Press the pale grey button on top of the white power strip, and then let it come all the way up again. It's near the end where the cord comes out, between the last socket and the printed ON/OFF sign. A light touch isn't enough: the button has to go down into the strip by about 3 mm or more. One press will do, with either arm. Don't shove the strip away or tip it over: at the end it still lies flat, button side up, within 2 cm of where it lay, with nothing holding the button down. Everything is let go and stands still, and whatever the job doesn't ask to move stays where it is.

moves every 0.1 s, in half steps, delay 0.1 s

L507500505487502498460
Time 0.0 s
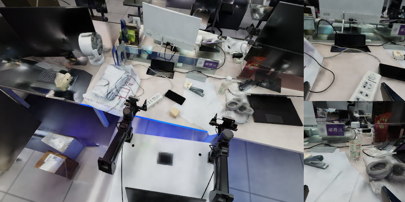C556 R619736384528505596596505472088 L478735420538503592592491462088

L513502510476502494460
L523494518467502489460
L529490525464502486460
L533490530462500485460
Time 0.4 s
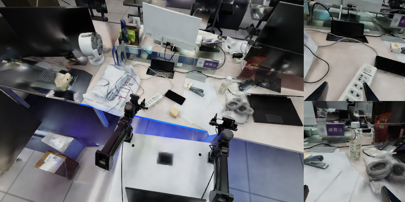C556 R619736384528505596596505472088 L481737422540520589591482463035

L534492531463498487474
L534494531461496488493
L533500530460494489500
L534504529460494492500
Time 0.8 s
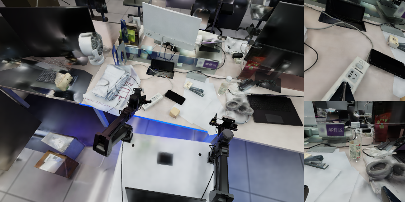C556 R619736384528505596596505472088 L488737427542540582590467471000

L534506529460492492500
L534506529460490492500
L533508527459488495500
L532512525459486498500
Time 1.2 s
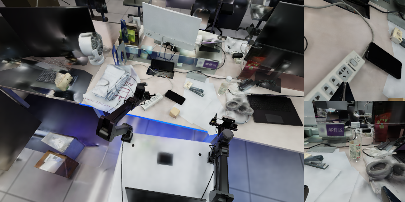C556 R619736384528505596596505472088 L495739433540559570589458485000

L531514524459484498500
L529516525460482499500
L529518525460480502500
L528520524461480504500
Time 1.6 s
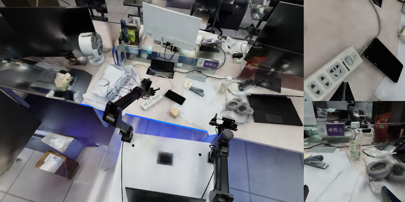C556 R619736384528505596596505472088 L502742438534576556590456505000

L525522521461478504500
L523526518461476507500
L523530515462476508500
L517534511464476510500
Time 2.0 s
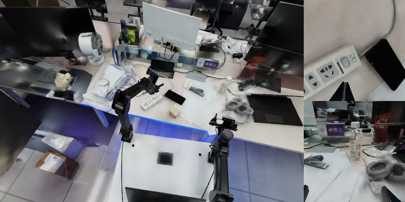C556 R619736384528505596596505472088 L507746443526587541589462524000

L513534510465476511500
L505520503477482507500
L502518499480484507500
L503518500481484508500
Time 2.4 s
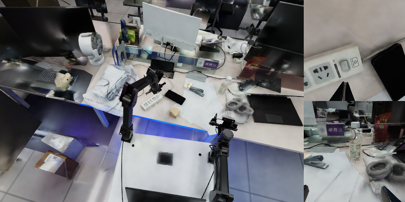C556 R619736384528505596596505472088 L511753445516596524586475543000

L503522500479484510500
L499512496485488507500
L497508497485488507500
L497506497484486509500
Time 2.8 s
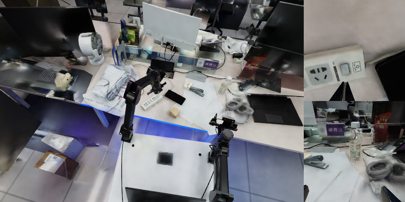C556 R619736384528505596596505472088 L512757446510598515583483553000

L496512495482484510500
L495510491482486510500
L496508493483484511500
L495506491482482513500
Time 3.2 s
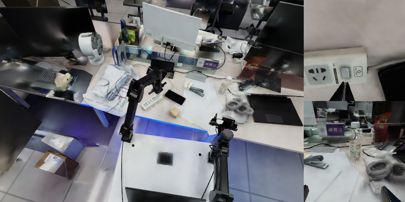C556 R619736384528505596596505472088 L512759446504600506579493561000

L494502492486488509500
L491498492494494505500
L495494494
L496494495
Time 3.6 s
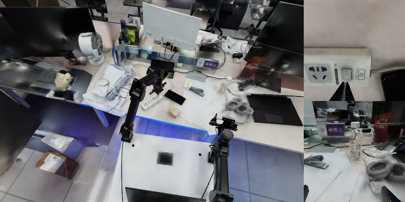C556 R619736384528505596596505472088 L512761446500600500576500565000

L495494497
L495494497
L496494495
L497494497
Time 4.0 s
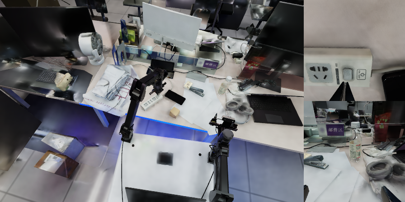C556 R619736384528505596596505472088 L512761446500600500575500566000

L499496498
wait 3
L501506502
L504514505
L504518505
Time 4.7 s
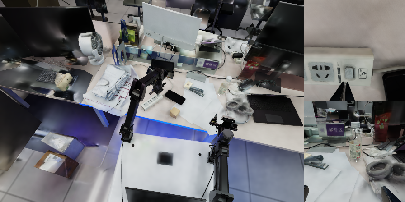C556 R619736384528505596596505472088 L512760446500600500575500566000

L504522505
L504524502
L503524500
L501522502
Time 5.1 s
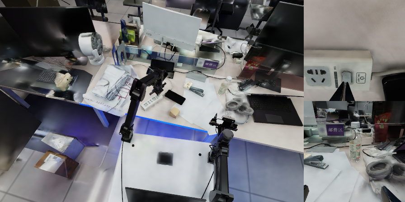C556 R619736384528505596596505472088 L512763446500600500575500566000

L501522502
L501520502
L501520502
L501514502
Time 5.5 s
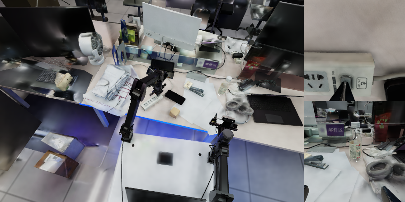C556 R619736384528505596596505472088 L512765446500600501575500566000

L501512502
L501510502
L501510502
L501510502
L501510502
L501508502
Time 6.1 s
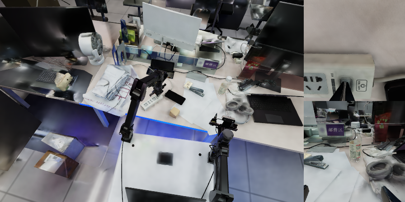C556 R619736384528505596596505472088 L512766446500600500575500566000

L500504500
hold
hold
hold
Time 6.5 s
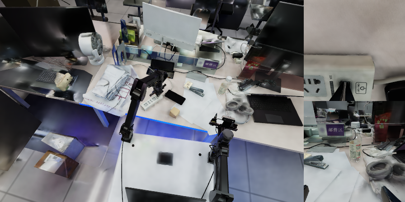C556 R619736384528505596596505472088 L512766446500600500575500566000

L500488500
L500476500
L497456497
L498442494
L493430488500500500540
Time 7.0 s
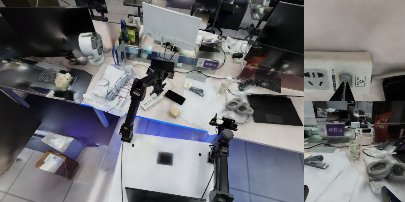C556 R619736384528505596596505472088 L512764446499600500575501566000

L489422483500500500540
L486430478500500500540
L484440474500500500540
L486458478500500500540
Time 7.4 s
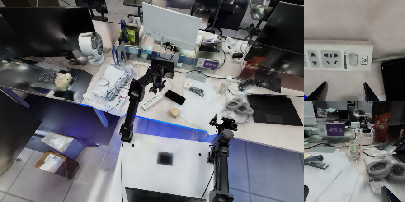C556 R619736384528505596596505472088 L511751444499600500575501566051

L490468482500500500529
L494480490500500500513
L496488493
L497490497
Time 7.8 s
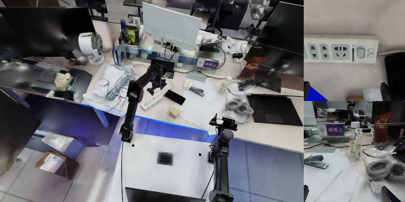C556 R619736384528505596596505472088 L509747441499600500575501566087

L499490498
L499490498
L499490498
L499492498
L500496500
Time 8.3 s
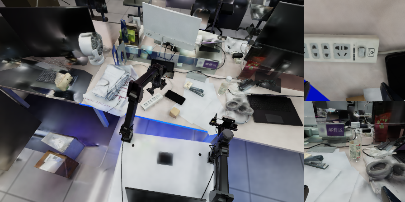C556 R619736384528505596596505472088 L509746441499600499575501566087

hold
hold
hold
hold
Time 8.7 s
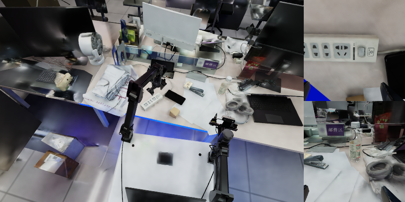C556 R619736384528505596596505472088 L509745441499600500575501566087

hold
hold
hold
hold
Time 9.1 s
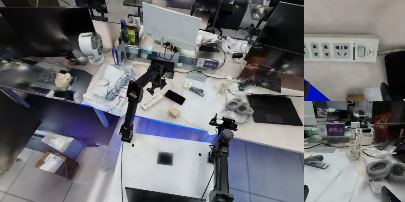C556 R619736384528505596596505472088 L509745441499600500575501566087

hold
hold
hold
hold
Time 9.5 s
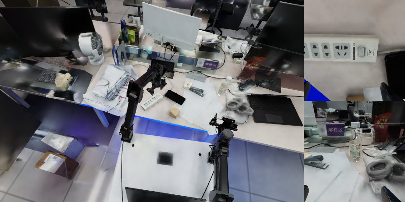C556 R619736384528505596596505472088 L509745441499600500575501566087

done
